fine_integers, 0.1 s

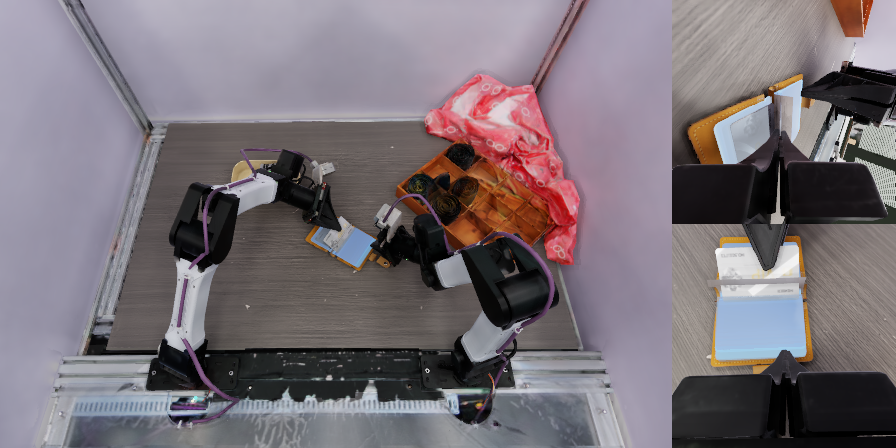R 309 -115 22, 51 74 -43, 83 -56 1, 0. L 360 -20 36, -12 -87 -49, -29 -44 85, 0. Camera -158 -29 966, 49 1 -87, -1 -100 -2
30898,-11480,2169,-20364,-10801,-12923,0,36047,-2016,3564,20438,-3818,556,26

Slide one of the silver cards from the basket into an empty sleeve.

30838,-11548,1969,-20529,-10753,-12635,0,35970,-1961,2978,20482,-3699,374,0
